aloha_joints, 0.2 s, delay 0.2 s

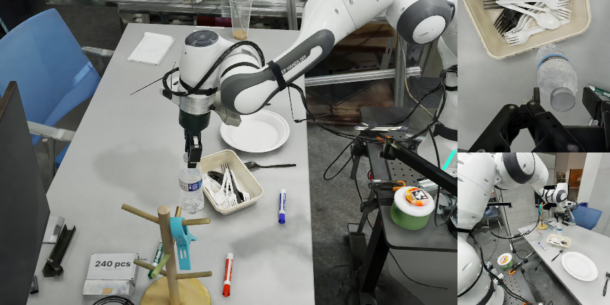R joints 24 40 -11 -82 8 128 -2, 727 198 195, 11 1 -99, -23 97 -2, 57. Camera 579 1131 1071, 4 -74 -68, -100 -6 0
[0.424, 0.700, -0.198, -1.432, 0.133, 2.235, -0.032, 0.65]

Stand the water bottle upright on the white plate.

[0.420, 0.692, -0.191, -1.456, 0.143, 2.281, -0.040, 0.00]
